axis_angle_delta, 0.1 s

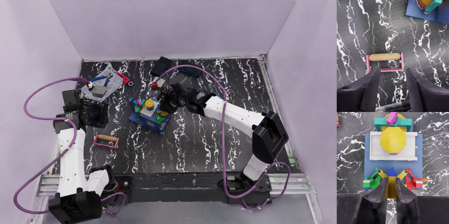R 299 66 182, 35 71 -61, 90 -45 0, 10. L 228 315 205, 62 -17 -77, -26 -97 0, 36. Camera -178 29 962, 50 1 -87, -1 -100 -1

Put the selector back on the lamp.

right position: 0.1 0.0 -0.4; rotation: -0.14 -0.38 -0.91 0.4; gripper: 0.0
left position: 0.0 0.0 0.0; rotation: -0.31 0.51 -0.80 0.1
